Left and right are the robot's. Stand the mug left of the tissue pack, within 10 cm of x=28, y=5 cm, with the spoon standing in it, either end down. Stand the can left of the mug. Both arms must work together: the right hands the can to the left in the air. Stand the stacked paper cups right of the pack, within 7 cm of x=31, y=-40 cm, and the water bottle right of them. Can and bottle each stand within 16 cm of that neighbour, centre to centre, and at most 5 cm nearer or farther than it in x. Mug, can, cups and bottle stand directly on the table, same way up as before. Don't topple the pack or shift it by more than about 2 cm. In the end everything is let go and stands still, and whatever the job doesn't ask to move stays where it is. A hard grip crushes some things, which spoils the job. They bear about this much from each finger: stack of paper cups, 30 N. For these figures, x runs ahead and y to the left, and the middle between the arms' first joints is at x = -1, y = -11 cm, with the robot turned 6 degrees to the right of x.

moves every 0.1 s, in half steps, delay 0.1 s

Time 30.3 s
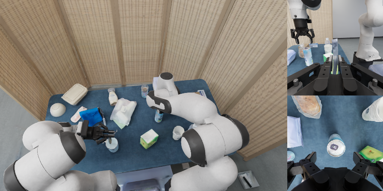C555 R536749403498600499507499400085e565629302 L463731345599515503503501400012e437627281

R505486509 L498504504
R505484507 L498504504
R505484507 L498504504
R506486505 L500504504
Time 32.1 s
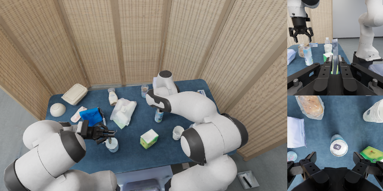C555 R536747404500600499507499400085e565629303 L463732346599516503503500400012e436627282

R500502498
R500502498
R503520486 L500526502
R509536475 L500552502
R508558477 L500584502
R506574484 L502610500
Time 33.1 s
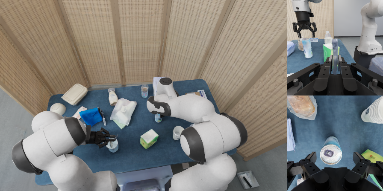C555 R538758398501600499507499400085e565630305 L463752345599516504505499400012e431633301

R496550518 L503572506
R496542518 L503554506
R496528518 L503532506
R496518516 L503516506
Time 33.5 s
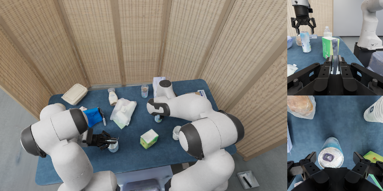C555 R538763399501600498507498400085e564631308 L462761345599516503503498400012e429638312

R496514516504500500460 L506508505
R496514516504500500460 L506504505
R496514516504502502460 L506504503504502500536
R497514514502502502460 L508504503504502500536
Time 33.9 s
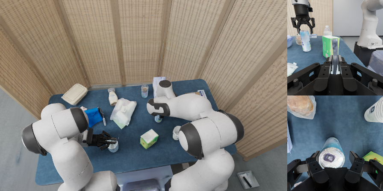C555 R538763399501600499507499400053e564631308 L462761346599516503503499400012e428639314

R497514512502502502460 L506504503504502500536
R497514512502500502460 L504504500502500500526
R497510512502500502460 L480488500502500500514
R497504510 L456474498
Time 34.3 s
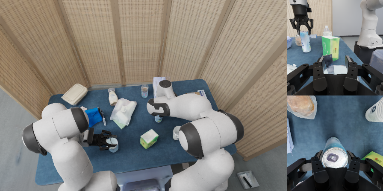C555 R538763399501600500507500400053e564631308 L463762346599516502502500400049e428639314

R495486510 L438460496
R495466508 L425446490
R472446497500504500490 L445430503498504502537
R449426485500506500490 L470418519495506506537
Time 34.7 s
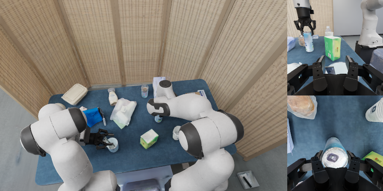C555 R537762400500600500507500400053e564631307 L456759348599516504504502400049e428638312

R406406458500512500490 L522418557495512514536
R372390437500514502490 L564422587496516520524
R349384419502518502490 L599442612497520528512
R342384410500518502490 L620464629497520532500
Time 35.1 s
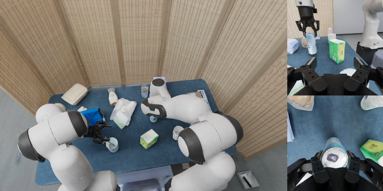C555 R521754395501600500500500400053e562630302 L461750360597523499499502400085e432635307

R360396414500518502490 L611484620497516528500
R379406424498516504490 L594498608496512524500
R413424443498512504490 L558506580496506516500
R440436460498508504490 L530512561495502510500
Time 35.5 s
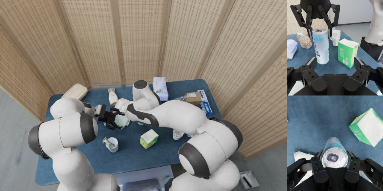C555 R502744384502600501493501400053e561628295 L477748376593535491490503401085e439634307

R468452475496506504490 L506514537493500505500
R486460482496504504490 L494512520494498503500
R495464485 L491506511494496501500
R497466486 L491500505494496501500
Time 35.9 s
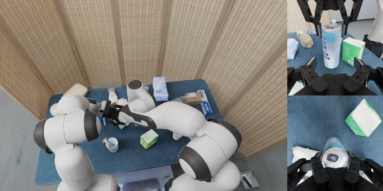C555 R497742382501600501490501400053e560628294 L481750382592537490488502401085e441636311

R497466486 L491496505496496502500
R497466488 L491494505
R497468490 L491494505
R499476492 L494494503
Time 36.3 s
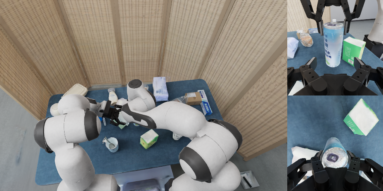C555 R497740381501600500489500401053e560628293 L481750382592537490489501401085e441636312

R501486494 L494494499
R502498498 L496496498
R504506500 L498496498
R504508500 L498496496
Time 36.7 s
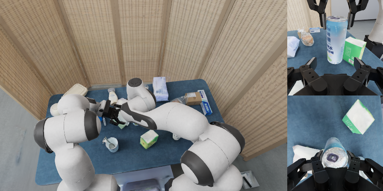C555 R496736380500600500489500401053e561627291 L480750383592538491490500401085e441636312

R504508500 L500496496
R500508500 L500496496
R498506500 L500496496
R496504502 L500496496
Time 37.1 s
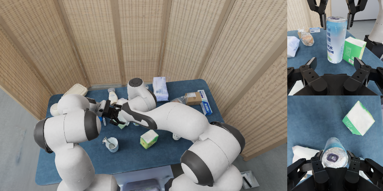C555 R497737380500600499490499401053e561627291 L480750383592538491490500401085e441636312

R496504502 L500496496
R496502504 L500496496
R496502504 L500498496
R498502504 L501498494
R498502504 L501500494
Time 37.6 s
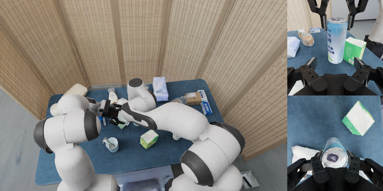C555 R497737380500600499490499401053e561627291 L480749383592538491490501401085e441636311

R498502504 L500500496
R498504502
R498504502
R498504502
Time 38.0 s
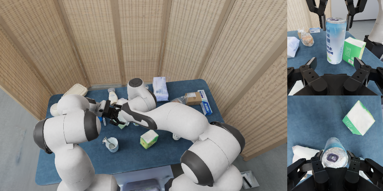C555 R497737380500600500490500401053e561627291 L480749382592537491490500401085e441636311

hold
hold
hold
hold
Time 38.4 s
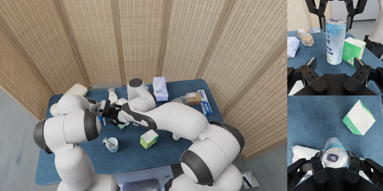C555 R497738380500600500490500401053e561627291 L480749382592537491490500401085e441636311

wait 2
L524502496
L549506495
L579506492
L601508492
L597508494
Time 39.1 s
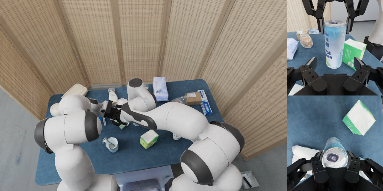C555 R497738380500600500490500401053e561627291 L487750381593536490489500401085e442636311

L583506494
L561504496
L546504501
L528504503
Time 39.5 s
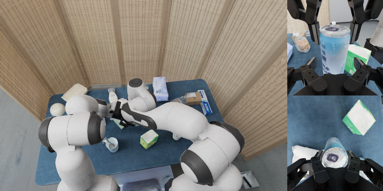C555 R497738380500600500490500401053e561627291 L497750380592536489488500401085e445635310

L518504504
L514504503
L512504505
L512504505500498502460
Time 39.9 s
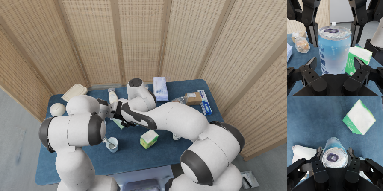C555 R496737380500600500490500401053e561627291 L499750380592537490489500401085e446635310

L512504503500498502460
L510502501500500502460
L506502501500500500460
L502500498500500500460
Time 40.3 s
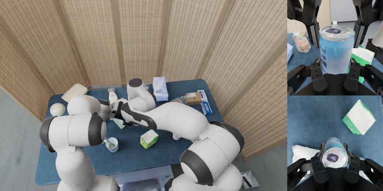C555 R497737380500600500489500401053e561627291 L500750380592538491490500401053e446635309

L500500498500500500460
L500500498500500500460
L500500498500500500460
R500500498500498500532
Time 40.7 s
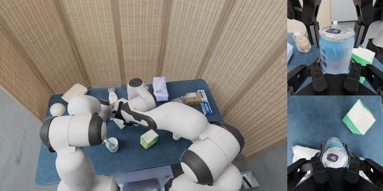C555 R497737380500600500489500401053e561627291 L500750380592538491490500401053e446635309

R500500498500498500532
R500500498500498500532
R502502498500500498524
R506480497500500498512 L479494506
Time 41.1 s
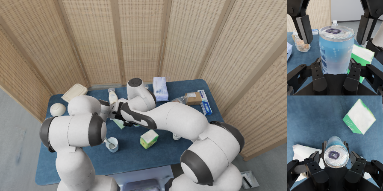C555 R496737381499600500490500401084e561627291 L500751379592538490490499401053e446635309

R508456497 L459492510
R510434497 L446480519
R515416495 L435468524
R549424491 L411440523
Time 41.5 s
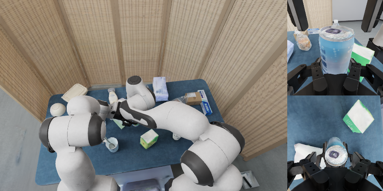C555 R495732381500600500490500401085e561627290 L497751381592538492492500400053e446635309

R584438488 L391416521500506498490
R612460485 L361406502498506498490
R628478483 L339408484
R615490477 L326428454
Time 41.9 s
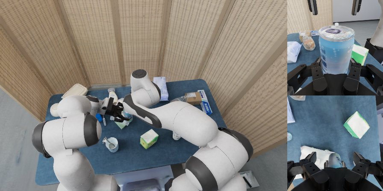C555 R506722383501600500491500400085e565626284 L480740383592537492491501400053e441633305

R593496473 L324448432
R559498472 L330476413
R533500473 L339494401
R519500476 L352522391
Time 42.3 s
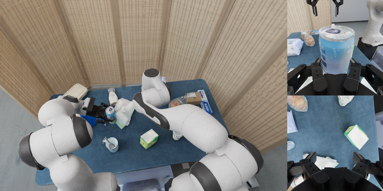C555 R516721383501600500490501400085e568626279 L454734373592538492492499400053e435631299

R514500479 L361542382
R512500479 L380570377502506498490
R512500481 L394592377500506496490
R511498487 L419620385499506494490
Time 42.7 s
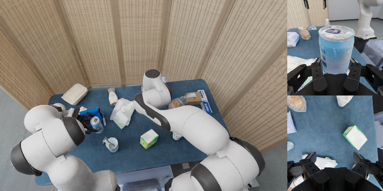C555 R517722381500600500490500401085e568626277 L435741357592539493492501400053e430632298

R507498493 L436642393498506496490
L461648412496508496490
L479644426496508496490
R496502502 L489616445496510496490
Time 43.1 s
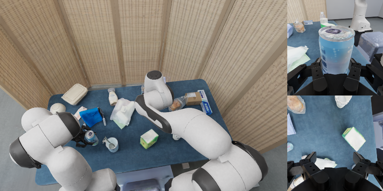C555 R519721380500600500490500401085e568626275 L430761344592539494493501400053e424637306

R498502504 L492592463498508496490
R498502504 L490566479500506496490
R498502504 L489550493
R498502504 L486532503
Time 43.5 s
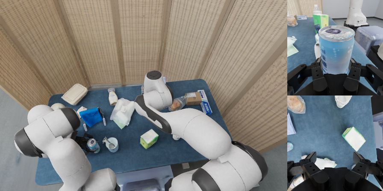C555 R518721379500600500490501401085e568626275 L431772339592539490490499401053e420642314

R498502504 L485520505
R498502504 L483512504
R498502504 L485510505
R498502504 L486510503502500496533
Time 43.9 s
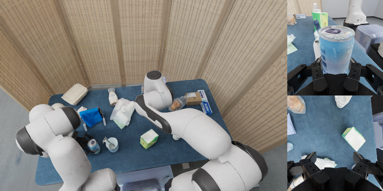C555 R518721379500600500490501401085e568626275 L430774339591539490489499401053e420643315

R498502504 L488510503502500496533
R498502504 L490510501502500496533
R498502504 L492510499500500496525
R498502504 L470500501500500496513
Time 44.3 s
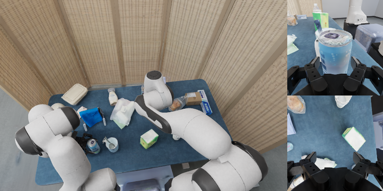C555 R518721379500600500490501401085e568626275 L429774339592538491490500401077e419644316

R498502504 L447488503
R498502504 L415470508
R498500504 L391456505
R498498504 L398454496496506504500
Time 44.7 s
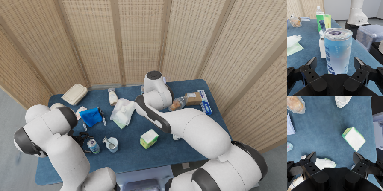C555 R518722379500600500490500401085e568626275 L422772342593536493492502400085e416646316

R498498504 L414458491493506505500
L451474487491506505500
L477488486490506503500
L494496481490508503500
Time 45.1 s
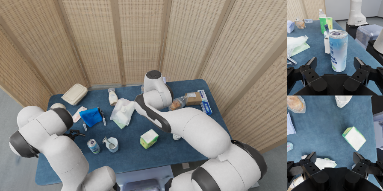C555 R518722380500600500490500401085e568626276 L410766344593536495493505400085e412647315

L498500480490508503500
L498500482489508505500
L498498482489508505500
L497496488491506505500
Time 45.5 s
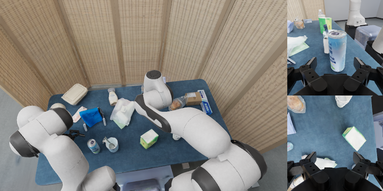C555 R518722380500600500490500401085e568626276 L410766342593536493491503400085e412647315

L499494494496504504500
L500494496
L500494498
L502496498
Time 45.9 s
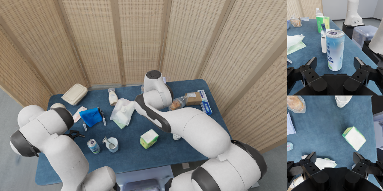C555 R518722380500600500490500401085e568626276 L410766341592537490489500401085e412647315

L502496498
L502496498
L502496498
L502496500
L502496500
L502496498
L502498498
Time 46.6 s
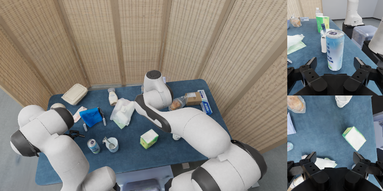C555 R518722380500600500490500401085e568626276 L409766341592537490489500401085e413647315

L504498498
hold
hold
hold
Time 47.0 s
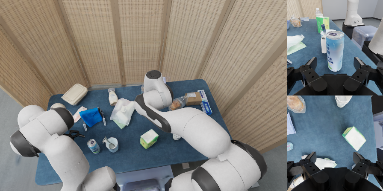C555 R518722380500600500490500401085e568626276 L410766341592537490489500401085e413646315

hold
hold
hold
hold
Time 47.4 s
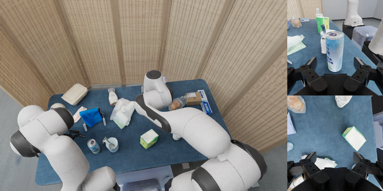C555 R518722380500600500490500401085e568626276 L410766341592537490489500401085e413646315

hold
hold
hold
hold
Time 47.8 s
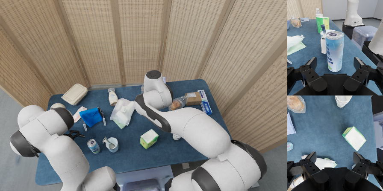C555 R518722380500600500490500401085e568626276 L410766341592537490489500401085e413646315

hold
hold
hold
hold
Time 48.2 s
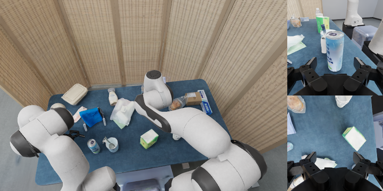C555 R518722380500600500490500401085e568626276 L410766341592537490489500401085e413646315

done
